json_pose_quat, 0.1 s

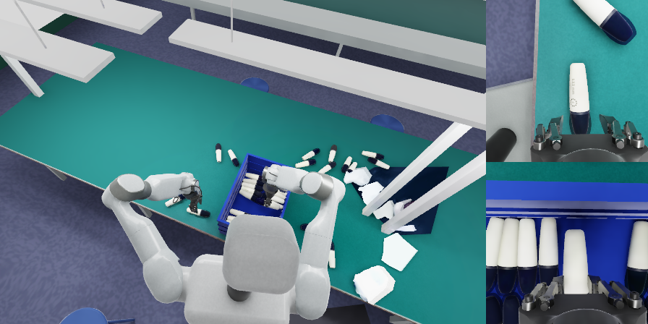R 510 -119 98, -3 1 -100, -97 22 3, 33. L 452 268 82, -2 -7 -100, 98 -18 -1, 57. Camera -108 1 1444, 55 3 -83, 9 -100 3
{"right": {"position": [0.510, -0.119, 0.098], "rotation": [0.008, 0.623, -0.782, -0.011], "gripper": 0.033}, "left": {"position": [0.452, 0.268, 0.082], "rotation": [0.020, 0.766, 0.642, -0.030], "gripper": 0.057}}

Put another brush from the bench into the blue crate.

{"right": {"position": [0.511, -0.119, 0.089], "rotation": [0.005, 0.617, -0.787, -0.011], "gripper": 0.020}, "left": {"position": [0.453, 0.274, 0.076], "rotation": [0.021, 0.766, 0.642, -0.028]}}
